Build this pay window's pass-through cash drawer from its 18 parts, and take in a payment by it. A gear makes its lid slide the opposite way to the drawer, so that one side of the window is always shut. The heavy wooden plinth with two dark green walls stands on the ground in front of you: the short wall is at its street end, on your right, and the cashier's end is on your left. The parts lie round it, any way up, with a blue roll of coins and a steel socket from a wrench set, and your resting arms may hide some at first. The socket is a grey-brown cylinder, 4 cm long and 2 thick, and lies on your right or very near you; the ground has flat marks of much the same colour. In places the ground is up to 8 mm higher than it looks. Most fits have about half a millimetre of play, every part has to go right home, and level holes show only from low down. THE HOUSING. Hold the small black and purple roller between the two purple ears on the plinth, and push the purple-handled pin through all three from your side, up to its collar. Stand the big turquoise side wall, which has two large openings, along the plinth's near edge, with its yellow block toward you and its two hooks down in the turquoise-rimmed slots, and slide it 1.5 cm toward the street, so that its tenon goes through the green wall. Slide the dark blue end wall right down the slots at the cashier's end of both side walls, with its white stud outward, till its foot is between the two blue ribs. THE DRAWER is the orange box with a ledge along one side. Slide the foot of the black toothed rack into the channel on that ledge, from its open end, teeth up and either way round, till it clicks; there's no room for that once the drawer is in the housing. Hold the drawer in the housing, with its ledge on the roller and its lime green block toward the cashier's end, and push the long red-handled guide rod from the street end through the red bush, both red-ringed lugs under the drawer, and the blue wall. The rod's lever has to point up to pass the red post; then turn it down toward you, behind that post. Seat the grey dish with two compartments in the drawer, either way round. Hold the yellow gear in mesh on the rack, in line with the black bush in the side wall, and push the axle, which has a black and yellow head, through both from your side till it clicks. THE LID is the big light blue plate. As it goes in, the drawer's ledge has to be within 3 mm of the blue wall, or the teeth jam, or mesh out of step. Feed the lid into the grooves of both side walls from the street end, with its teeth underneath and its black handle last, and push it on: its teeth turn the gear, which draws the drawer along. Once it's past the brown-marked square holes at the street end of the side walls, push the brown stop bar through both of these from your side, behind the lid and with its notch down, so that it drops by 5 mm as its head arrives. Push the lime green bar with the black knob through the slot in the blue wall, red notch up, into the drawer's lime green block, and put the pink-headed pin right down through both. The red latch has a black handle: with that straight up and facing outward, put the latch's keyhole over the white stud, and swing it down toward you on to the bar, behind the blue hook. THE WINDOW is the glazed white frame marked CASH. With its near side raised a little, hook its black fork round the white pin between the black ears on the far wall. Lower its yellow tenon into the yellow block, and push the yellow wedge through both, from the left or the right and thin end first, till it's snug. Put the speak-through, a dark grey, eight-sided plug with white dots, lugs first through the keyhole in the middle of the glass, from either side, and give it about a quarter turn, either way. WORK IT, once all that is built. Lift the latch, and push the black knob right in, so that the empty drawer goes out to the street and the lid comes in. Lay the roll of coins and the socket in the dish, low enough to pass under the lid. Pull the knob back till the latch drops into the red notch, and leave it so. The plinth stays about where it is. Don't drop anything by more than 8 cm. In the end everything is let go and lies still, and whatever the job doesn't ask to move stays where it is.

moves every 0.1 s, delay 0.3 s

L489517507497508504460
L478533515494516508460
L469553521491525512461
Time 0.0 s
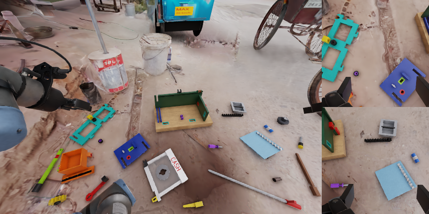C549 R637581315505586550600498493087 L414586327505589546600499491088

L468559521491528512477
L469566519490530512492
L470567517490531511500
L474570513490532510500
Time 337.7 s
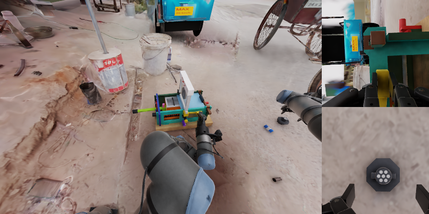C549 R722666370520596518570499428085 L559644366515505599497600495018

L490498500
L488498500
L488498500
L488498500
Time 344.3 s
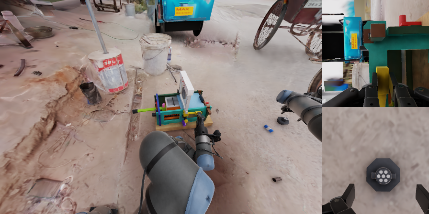C549 R722666370520596518570499428085 L556645365513506599499600494018

L489497500
L489497500
L490498500
L492498500
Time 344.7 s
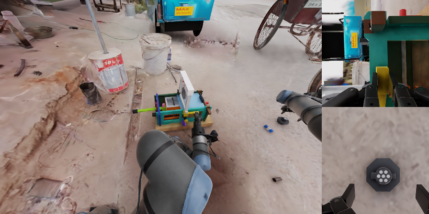C549 R722666370520596518570499428085 L552644365513506599499600495018

L494498500
L495498500
L495498500
L495498501
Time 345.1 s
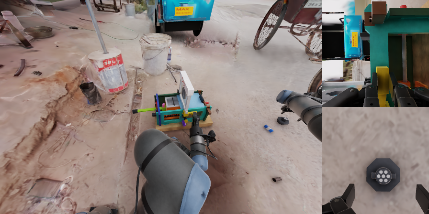C549 R722666370520596518570499428085 L550644365513505599499600495018

L500500500
L500500500
hold
hold
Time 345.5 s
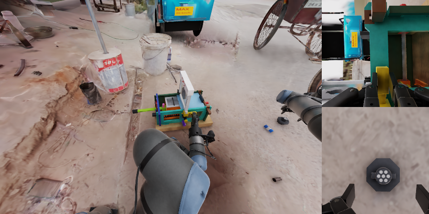C549 R722666370520596518570499428085 L548644365514506599499600495018

hold
L499500500
L497500500
L496500500
L495499500
L500500500
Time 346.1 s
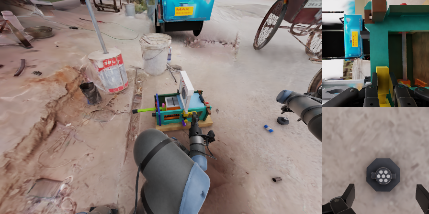C549 R722666370520596518570499428085 L549644365513505599499600495018

L500500500500500500490
hold
hold
hold
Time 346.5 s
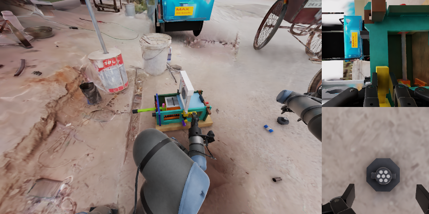C549 R722666370520596518570499428085 L548644364514505599499600495018

hold
L499500500
L498500500
L497500500500499500490
L496499500
L494499500500498499490
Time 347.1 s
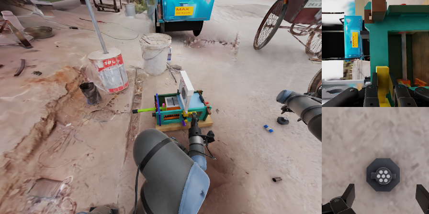C549 R722666370520596518570499428085 L548644364514505599499600495018

L500500500500500500490
L500500500
hold
hold
